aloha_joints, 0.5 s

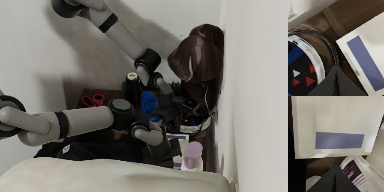R joints -34 21 -50 -79 -47 29 -59, 562 -98 51, 32 0 -95, 93 20 31, 0. L joints -60 -1 -107 -21 96 23 -12, 565 122 28, 36 -16 -92, -49 -87 -4, 0. Camera 597 -948 934, -10 80 -59, 99 13 0
[-1.046, -0.022, -1.864, -0.372, 1.678, 0.397, -0.208, 0.00, -0.592, 0.361, -0.870, -1.381, -0.816, 0.502, -1.036, 0.00]

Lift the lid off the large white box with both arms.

[-1.038, -0.053, -1.855, -0.360, 1.677, 0.401, -0.210, 0.00, -0.581, 0.322, -0.873, -1.355, -0.831, 0.507, -1.038, 0.00]
